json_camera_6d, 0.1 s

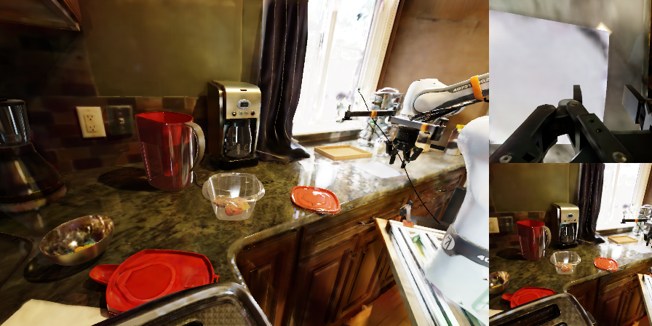R 677 4 899, -3 93 36, 36 35 -86, 43. Camera 362, 4 -93 -37
{"arm": {"position": [0.677, 0.004, 0.899], "rotation": [0.931, -0.107, 0.349, 0.363, 0.348, -0.864], "gripper": 0.043}}

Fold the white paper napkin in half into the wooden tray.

{"arm": {"position": [0.671, 0.028, 0.899], "rotation": [0.932, -0.094, 0.351, 0.361, 0.360, -0.861], "gripper": 0.043}}
